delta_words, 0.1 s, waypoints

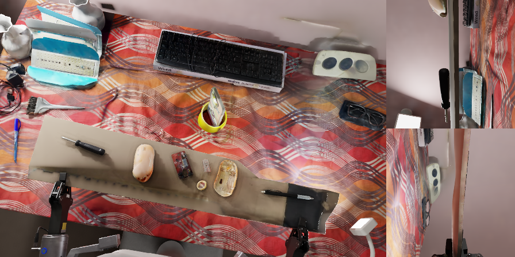R 332 711 -13, 34 2 94, 1 -100 1, 8. L -283 711 98, -1 2 100, 1 100 -2, 8. Camera 850, 7 95 32, 100 -7 0

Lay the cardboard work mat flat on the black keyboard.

R right 24 up 48 away 63 tipaway 1 close 8 L right 25 up 49 away 63 tipaway 1 cw 1 close 8
